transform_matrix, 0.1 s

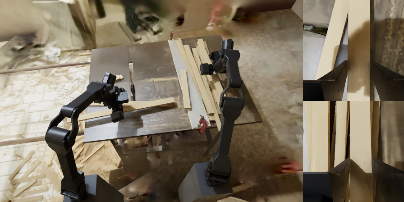R 554 -434 76, 42 2 -91, 3 -100 -1, 29. L 376 102 56, 11 -34 -93, -99 -14 -7, 29. Camera -139 -27 900, 54 -3 -84, -10 -99 -2
right matrix: 0.906 0.029 0.423 0.554 0.022 -1.000 0.022 -0.434 0.423 -0.011 -0.906 0.076; gripper: 0.029
left matrix: 0.103 -0.988 0.115 0.376 -0.932 -0.136 -0.336 0.102 0.347 -0.072 -0.935 0.056; gripper: 0.029

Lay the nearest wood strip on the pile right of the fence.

right gripper: 0.022
left matrix: 0.018 -0.998 0.063 0.339 -0.939 -0.039 -0.342 0.071 0.344 -0.053 -0.937 0.039; gripper: 0.019
